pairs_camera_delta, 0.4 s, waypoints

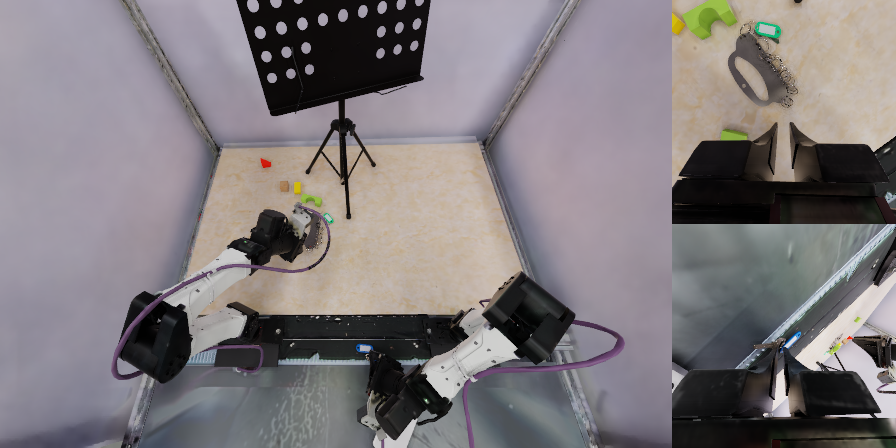R 103 372 754, -49 17 86, -76 -58 -31, 9. L -121 77 870, 47 -6 88, 75 56 -35, 17. Camera 860, -4 -48 -87

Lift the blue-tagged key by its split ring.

R: position x=-1 y=-1 z=-4 rotation rx=+0.1 ry=-0.2 rz=+0.1 grip=-9 | L: position x=+0 y=+1 z=+0 rotation rx=+0.5 ry=+0.6 rz=-0.2 grip=-1
